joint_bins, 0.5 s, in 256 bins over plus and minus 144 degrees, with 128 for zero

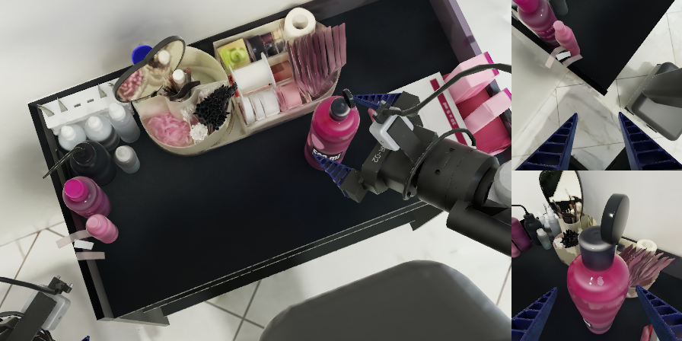R joints -4 -72 40 -124 25 14 -14, 373 -175 161, 74 53 -42, 58 -82 -1, 103. L joints -1 108 -38 -136 61 19 86, 242 278 145, 30 -37 -88, -78 -63 0, 55. Camera 142 40 1140, 21 -8 -97, -36 -93 0

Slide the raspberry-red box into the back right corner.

153 127 112 120 136 127 130 253 128 128 128 128 128 128 128 138
